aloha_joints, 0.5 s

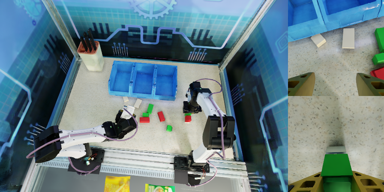R joints 3 100 69 -59 1 1, 302 -290 64, -1 -1 -100, 4 -100 1, 31. L joints -63 76 38 -15 -43 -31, 238 87 116, 81 -8 -58, -21 -96 -17, 47. Camera -84 -30 980, 46 3 -89, 9 -100 1
[-1.104, 1.327, 0.660, -0.256, -0.753, -0.545, 0.49, 0.059, 1.741, 1.198, -1.029, 0.011, 0.016, 0.32]

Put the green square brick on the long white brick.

[-1.104, 1.327, 0.660, -0.256, -0.753, -0.545, 0.50, 0.063, 1.775, 1.154, -0.995, 0.014, 0.019, 0.28]
